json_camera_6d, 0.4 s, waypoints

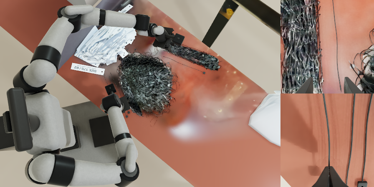R -104 75 1347, -1 18 98, 92 -38 8, 0. L 147 -220 1320, 50 41 76, -46 87 -17, 28. Camera 1368, 0 -18 -98
{"right": {"position": [-0.104, 0.075, 1.347], "rotation": [-0.391, -0.906, 0.159, 0.920, -0.383, 0.081], "gripper": 0.000}, "left": {"position": [0.147, -0.220, 1.320], "rotation": [0.732, 0.265, -0.627, -0.459, 0.873, -0.166], "gripper": 0.028}}

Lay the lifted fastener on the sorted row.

{"right": {"position": [-0.021, 0.043, 1.283], "rotation": [-0.510, -0.848, 0.143, 0.860, -0.503, 0.088], "gripper": 0.000}, "left": {"position": [0.067, -0.179, 1.298], "rotation": [0.678, 0.370, -0.635, -0.578, 0.802, -0.150], "gripper": 0.030}}
